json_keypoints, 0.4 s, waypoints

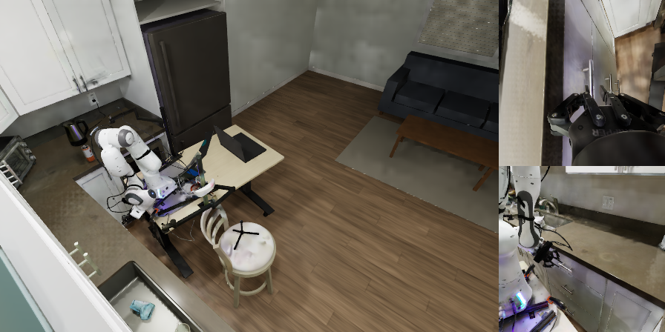R 296 96 -89, 59 -36 -72, -80 -12 -59, 30. Camera 423 1527 1480, -49 -55 -67, -74 67 0
{"arm": {"points": [225.1, 139.8, -2.4, 315.8, 99.3, -74.3, 276.0, 93.6, -103.9]}}

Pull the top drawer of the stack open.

{"arm": {"points": [252.8, 119.3, -33.9, 342.9, 78.7, -106.3, 303.0, 73.2, -135.7]}}
